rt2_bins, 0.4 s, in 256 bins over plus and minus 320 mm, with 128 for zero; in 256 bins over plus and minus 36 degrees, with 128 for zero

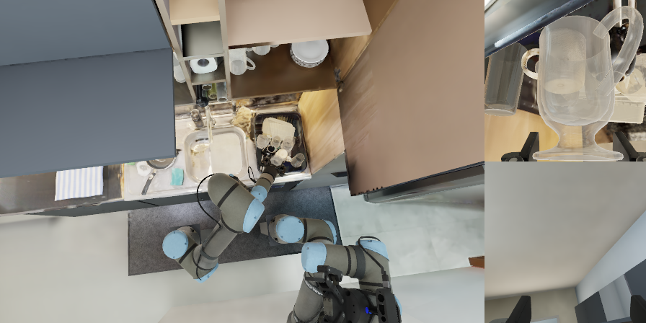R -118 -154 1050, 28 74 61, 96 -22 -18, 88. L 379 -287 211, 67 -47 -57, 57 82 0, 69. Camera 43 -47 1572, 25 -3 -97, -12 -99 0

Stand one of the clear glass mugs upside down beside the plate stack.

0 128 128 128 128 128 128 1 128 128 134 128 128 128 171
